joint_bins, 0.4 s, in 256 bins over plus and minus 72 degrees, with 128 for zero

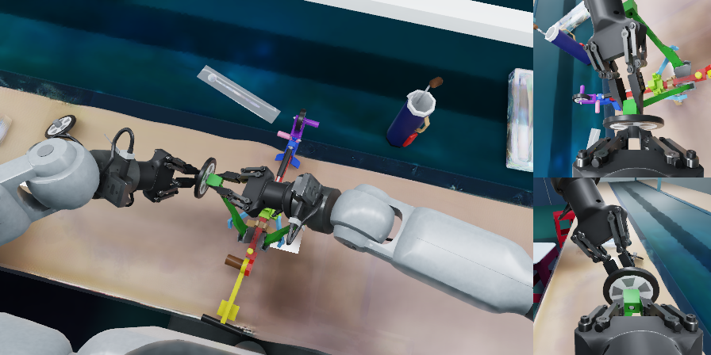R joints 12 40 -73 118 65 -12 -8, 354 127 216, 11 87 -47, 99 -13 -1, 22. L joints 40 -6 6 -133 -9 20 41, 358 160 217, 37 -52 -77, -86 12 -49, 16. Camera 136 -28 1060, 28 7 -96, 24 -97 0

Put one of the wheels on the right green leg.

128 128 128 128 128 128 128 41 128 129 128 129 128 126 128 6
